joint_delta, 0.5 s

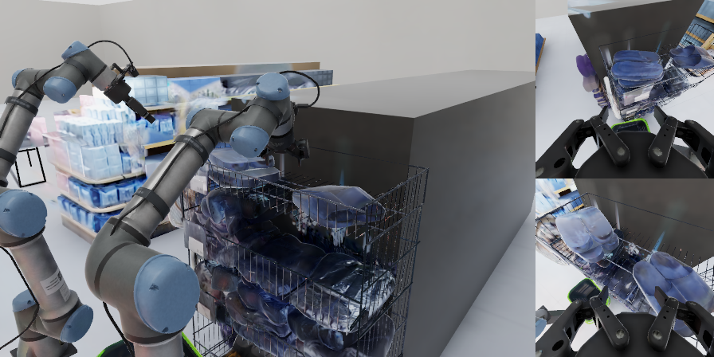R joints -80 -89 -57 -86 105 -20, 558 -282 1336, 55 35 -76, 56 -83 2, 87. L joints -69 -76 -51 -107 63 32, 427 205 1422, 65 -24 -72, -34 -94 0, 87. Camera -279 -1003 1648, 69 65 -31, 68 -73 0

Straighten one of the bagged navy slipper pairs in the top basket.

R458452533474567401500 L500500500500500500501
